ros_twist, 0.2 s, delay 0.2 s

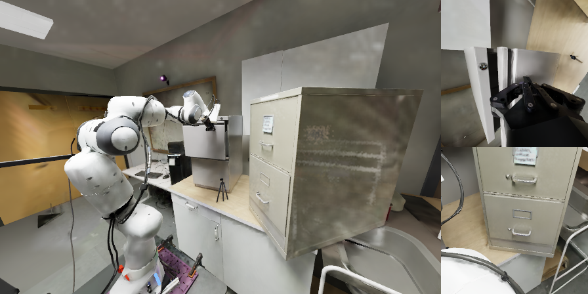R 628 38 589, 76 10 -64, -63 -12 -77, 0. Camera -182 -539 686, 82 53 -23, 53 -84 -4

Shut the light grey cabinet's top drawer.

twist: {linear: {x: 0.072, y: 0.012, z: 0.001}, angular: {x: 0.01, y: 0.00, z: -0.02}}
gripper: {position: 0.000}
